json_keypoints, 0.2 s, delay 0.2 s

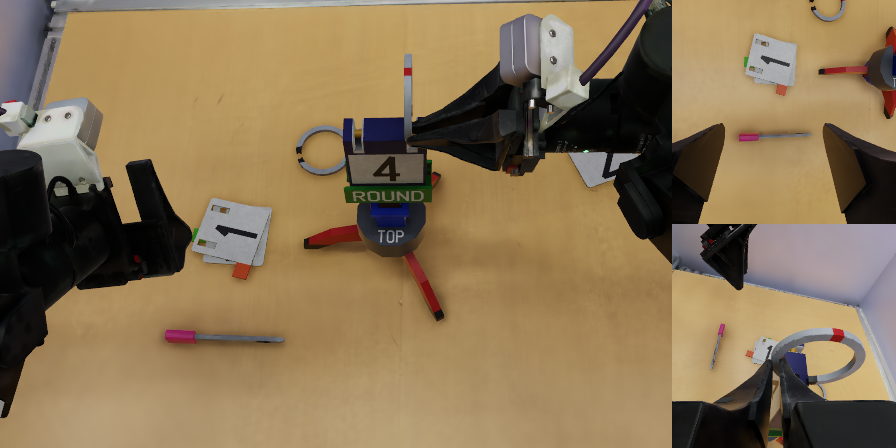R 347 2 307, -1 100 0, 96 1 26, 8. L 297 268 211, 74 -13 -66, 2 -98 22, 83. Camera 2 -2 854, 43 12 -90, 6 -99 -10
{"right": {"points": [347.8, -117.8, 306.1, 333.3, 2.1, 302.9, 360.2, 2.3, 310.2]}, "left": {"points": [207.5, 283.5, 289.5, 297.9, 217.4, 222.2, 295.4, 318.3, 199.4]}}

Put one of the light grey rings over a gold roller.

{"right": {"points": [349.5, -120.2, 293.6, 337.7, -0.3, 291.3, 357.0, 0.0, 296.5]}, "left": {"points": [207.5, 283.4, 289.7, 297.7, 216.6, 222.3, 295.3, 318.8, 199.3]}}
